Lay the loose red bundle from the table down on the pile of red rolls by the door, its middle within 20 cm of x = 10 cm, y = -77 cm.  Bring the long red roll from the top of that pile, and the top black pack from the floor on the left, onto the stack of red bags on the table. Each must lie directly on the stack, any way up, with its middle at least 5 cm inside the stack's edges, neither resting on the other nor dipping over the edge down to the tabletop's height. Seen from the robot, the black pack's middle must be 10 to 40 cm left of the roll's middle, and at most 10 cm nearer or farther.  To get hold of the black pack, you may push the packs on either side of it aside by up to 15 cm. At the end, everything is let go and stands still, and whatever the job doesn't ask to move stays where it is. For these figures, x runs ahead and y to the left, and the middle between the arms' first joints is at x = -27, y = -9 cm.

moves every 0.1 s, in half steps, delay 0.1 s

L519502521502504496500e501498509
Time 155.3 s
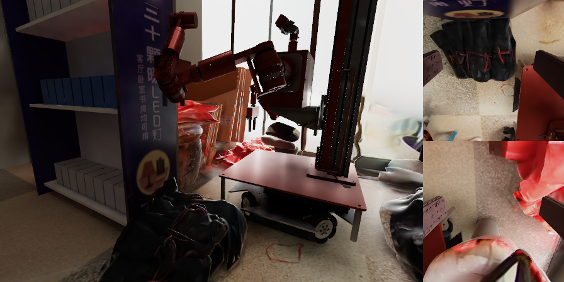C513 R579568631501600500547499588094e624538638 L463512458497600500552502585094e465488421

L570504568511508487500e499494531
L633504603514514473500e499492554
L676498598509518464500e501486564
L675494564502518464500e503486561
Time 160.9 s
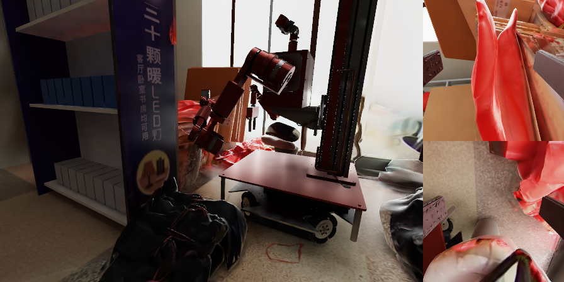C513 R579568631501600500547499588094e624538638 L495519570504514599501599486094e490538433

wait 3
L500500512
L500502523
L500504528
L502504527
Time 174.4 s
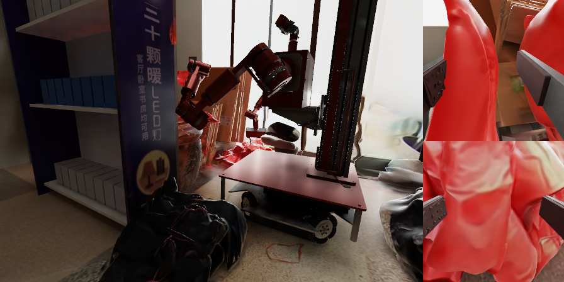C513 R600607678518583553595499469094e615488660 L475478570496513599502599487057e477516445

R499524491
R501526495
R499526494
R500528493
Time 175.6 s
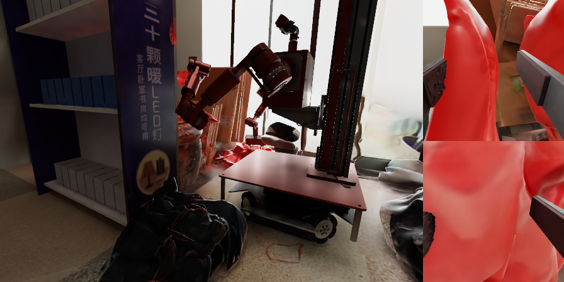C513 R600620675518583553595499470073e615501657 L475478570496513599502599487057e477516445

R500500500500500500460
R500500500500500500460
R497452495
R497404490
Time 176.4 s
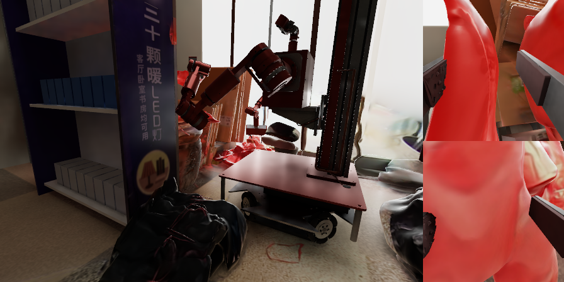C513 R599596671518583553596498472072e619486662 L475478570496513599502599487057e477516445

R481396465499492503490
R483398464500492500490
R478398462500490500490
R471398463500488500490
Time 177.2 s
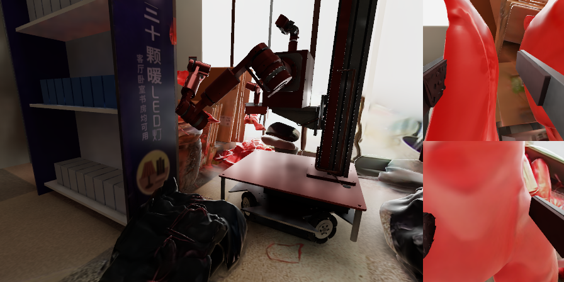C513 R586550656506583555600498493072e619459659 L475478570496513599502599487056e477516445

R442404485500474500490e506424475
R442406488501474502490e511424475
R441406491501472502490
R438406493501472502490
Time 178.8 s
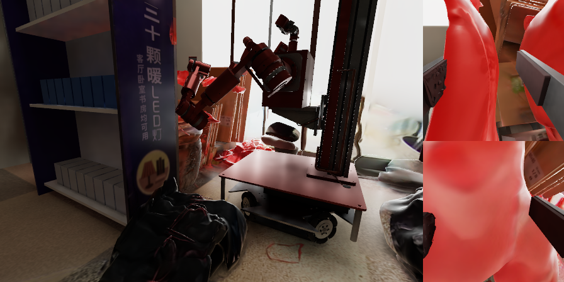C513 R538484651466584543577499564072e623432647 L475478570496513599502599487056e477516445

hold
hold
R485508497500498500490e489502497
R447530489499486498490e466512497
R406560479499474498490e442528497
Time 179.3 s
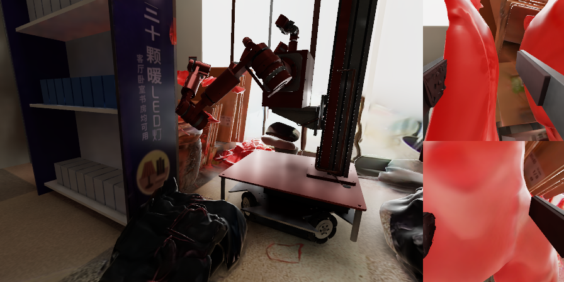C513 R533486649464584541573499568072e619434647 L475478570496513599502599487056e477516445

R378586470499466498490e424544496
R366606463499460498490e417556493
R373612459500462500490e419564490
R391608457501466502490e428564489
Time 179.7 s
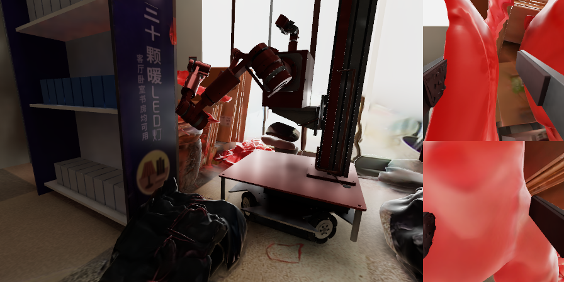C513 R505507642454584529552499585072e605444646 L475478570496513599502599487056e477516445

R418588463501472502490e447554489
R452556475500482500490e468534493
R482522490500494500490e488512495
R497504499
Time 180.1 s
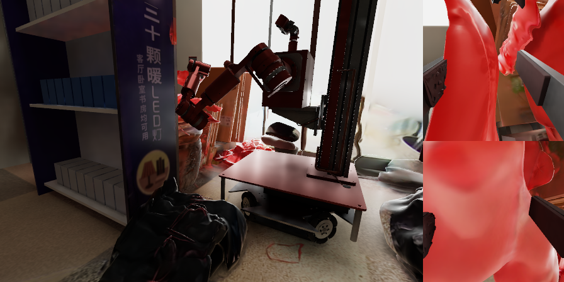C513 R493520636450584523539499592072e596452644 L475478570496513599502599487056e477516445

hold
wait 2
R500512500
R500524500
R500528500
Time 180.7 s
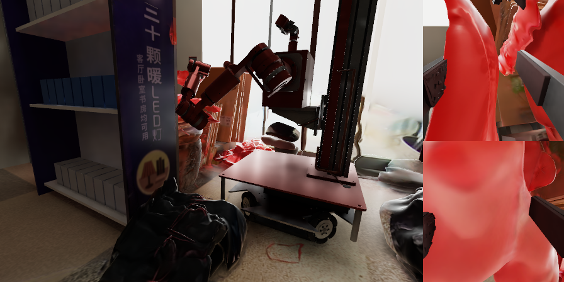C513 R493522636449583523540499592072e596453644 L475478570496513599502599487056e477516445

R500528500
R500528500
R498514501500500500522
R500504500500500500522
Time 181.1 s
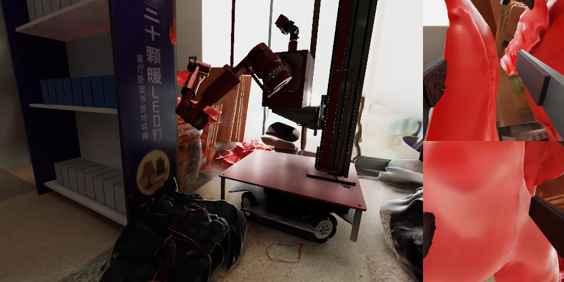C513 R493527637449583523540499592078e595455645 L475478570496513599502599487056e477516445

R500500500500500500516
hold
hold
hold
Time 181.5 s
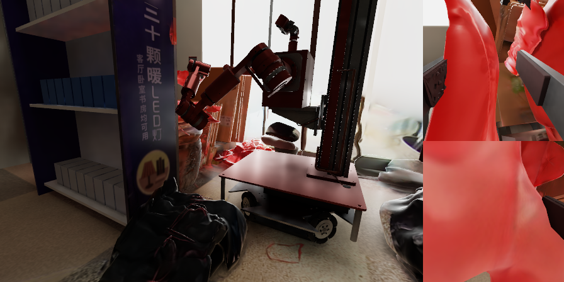C513 R493527637449583523540499592094e596454645 L475478570496513599502599487056e477516445

R505454497501498502500
R509406492502496503500
R509390492507492508500
R508392490511486510500
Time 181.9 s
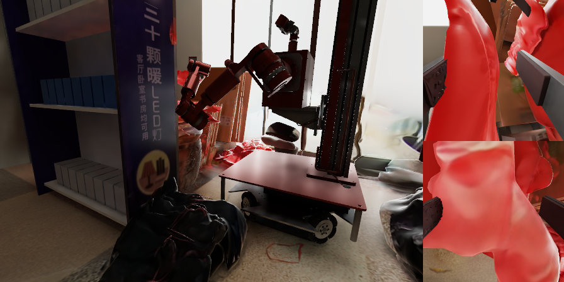C513 R494512635446581523536497593094e599449645 L475478570496513599502599487056e477516445

R506404490515480514500
R502414492517476518500
R502434492518476519500
R500452493518476519500
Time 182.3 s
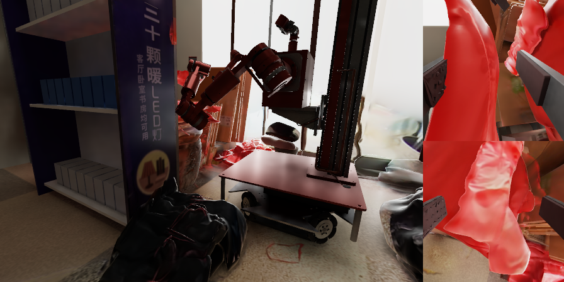C513 R495493633433571522521489597094e607443647 L475478570496513599502599487056e477516445

R500462493520474518500
R500470493520476518500
R502476492517476518500
R502480492517474518500
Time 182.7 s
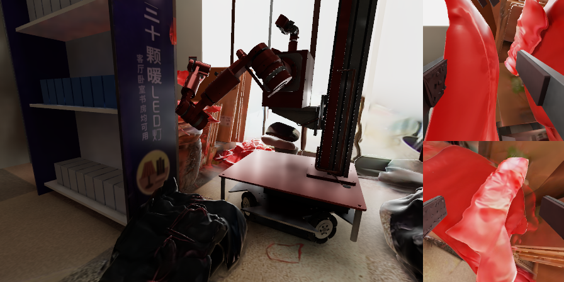C513 R494486630421559518506478597094e615443651 L475478570496513599502599487056e477516445

R500484493520476518500
R500486493520476518500
R499488491520476518500
R498490489520476518500
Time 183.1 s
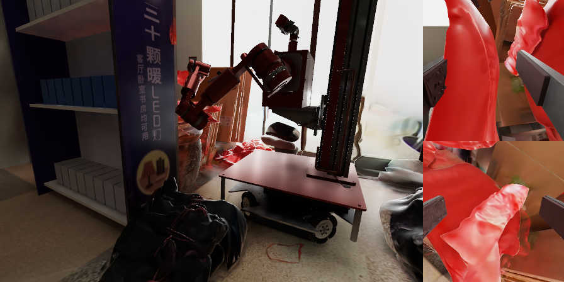C513 R494482628410543509490461591094e623447656 L475478570496513599502599487056e477516445

R497494490520476518500
R495496491520476518500
R494498490522476517500
R493498488522478517500
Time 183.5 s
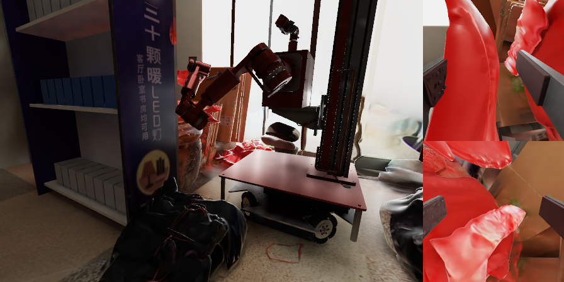C513 R493480625405530497480444581094e628452659 L475478570496513599502599487056e477516445

R490498487522478517500
R490500487522478517500
R490500487522478517500
R488502488522478517500
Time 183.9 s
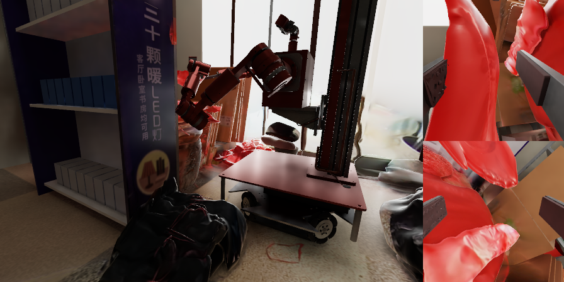C513 R491481622403518484476428565094e628454660 L475478570496513599502599487056e477516445

R486504485522478517500
R485500483523480519500
R485504483525480518500
R485504483524478516500e471494490
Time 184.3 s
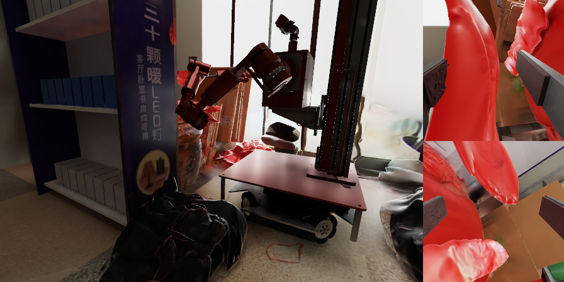C513 R488481618405508471478415548094e625453659 L475478570496513599502599487056e477516445

R484506484525478518500
R480504482526478520500
R480506482521482516500
R482506481519484512500
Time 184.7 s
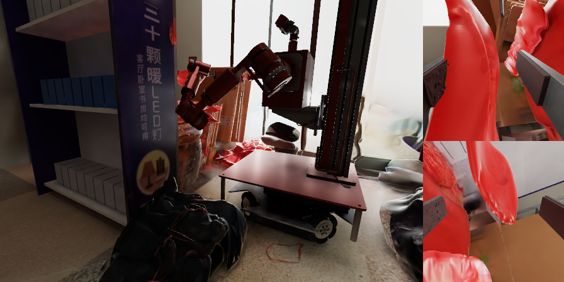C513 R484481615409502458484405529094e617454657 L475478570496513599502599487056e477516445

R483504482516486511500
R483504482513488511500
R482504481512490509500
R479504480512490509500
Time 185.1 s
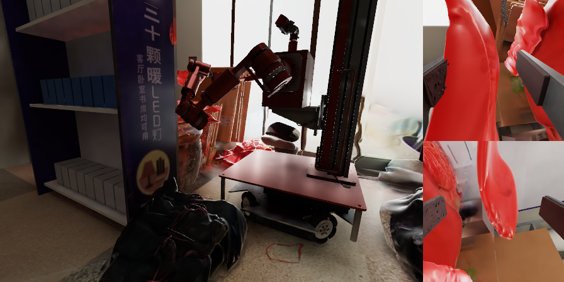C513 R481482611414501450490402516094e610456655 L475478570496513599502599487056e477516445

R479502480512490509500
R480502482509492507500
R480502482506494506500
R479502480508494505500
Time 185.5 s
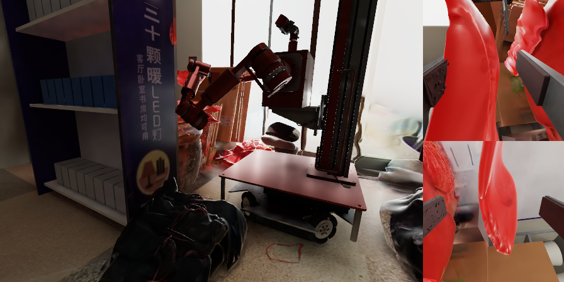C513 R476482607417499445495401509094e604458652 L475478570496513599502599487056e477516445

R479502480506494503500
R479502480505494504500
R480502482506494506500
R480502482508494505500
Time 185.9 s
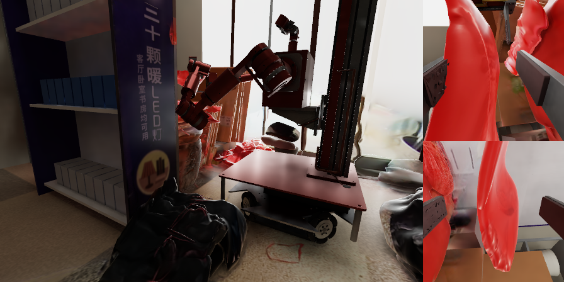C513 R472483604419499441497400504094e598460649 L475478570496513599502599487056e477516445

R480502482504496502500
R482500485
R485500486503500501500
R484500489
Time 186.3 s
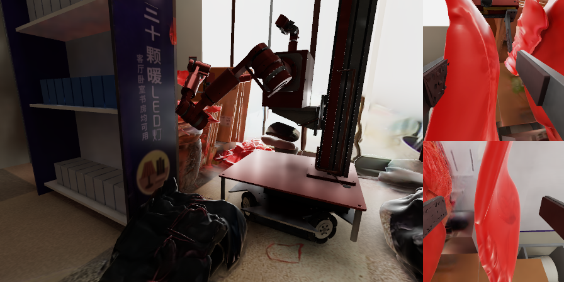C513 R468483599421500439499400501094e593461645 L475478570496513599502599487056e477516445

R487500489
R489500490501498502500
R488500491
R490500492
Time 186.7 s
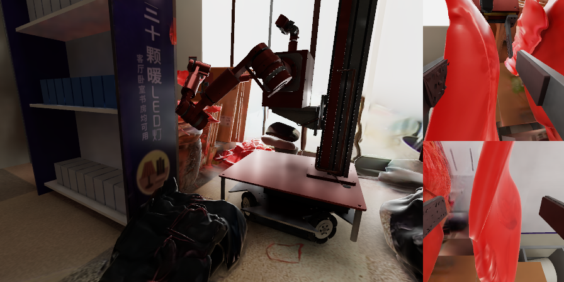C513 R465483598421500439500400500094e590461643 L475478570496513599502599487056e477516445

R493500492
R491500493
R491500493
R494500494
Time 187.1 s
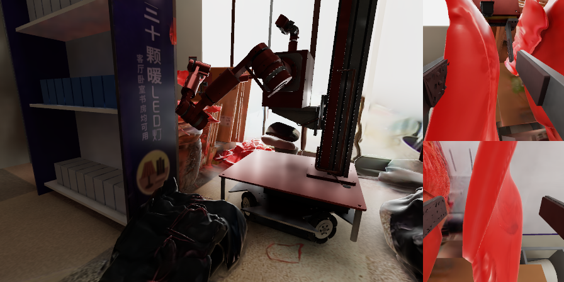C513 R464483596421500439500400500094e589462641 L475478570496513599502599487056e477516445

R495500496501498502500
R495500496
R495502496
R495500496
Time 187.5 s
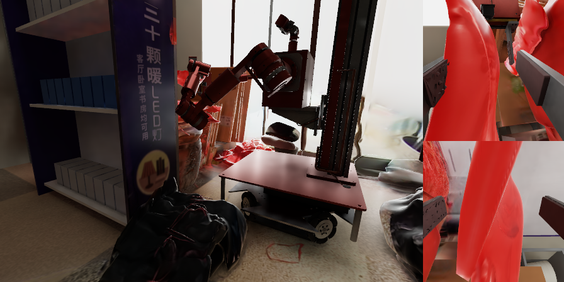C513 R462483595421499438501400499094e587462640 L475478570496513599502599487056e477516445

R495500496
R496500498
R496500498
R496500498
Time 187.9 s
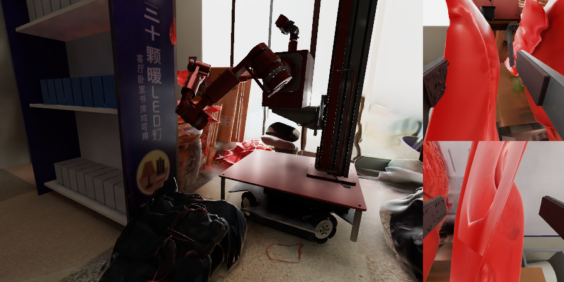C513 R461483595421499438501400499094e586463639 L475478570496513599502599487056e477516445

R496500498
R496496498
R495492496
R496494498500500500460
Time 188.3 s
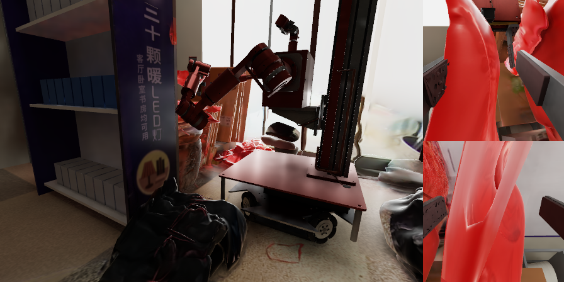C513 R460483594421499438501400500094e586463638 L475478570496513599502599487056e477516445

R499498498500500500460
R500500500500500500460
R500500500500500500460
R500500500500500500460
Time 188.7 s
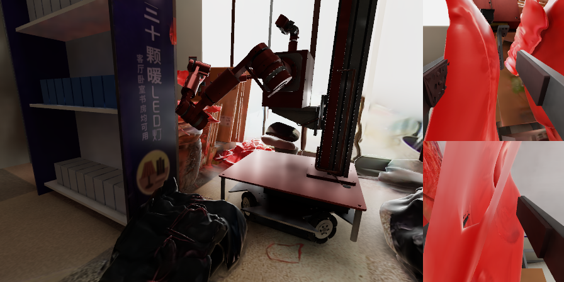C513 R460483594422500438501400500038e585463638 L475478570496513599502599487056e477516445

R500500500500500500471
R500498500500500500480
R500500500502500499480
R500500500500500500481
